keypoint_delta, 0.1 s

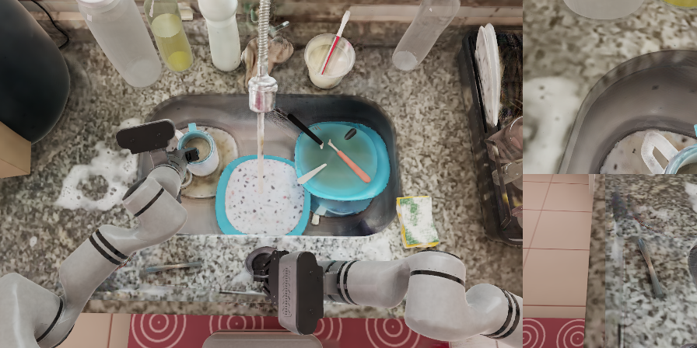R -3 702 27, -62 79 7, 2 -8 100, 6. L -183 809 300, -7 82 56, 98 -5 20, 11. Camera 909, 0 96 29, 100 0 0

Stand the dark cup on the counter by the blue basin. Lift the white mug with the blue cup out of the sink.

R521461515499500516501500504 L501446494499499498520498506
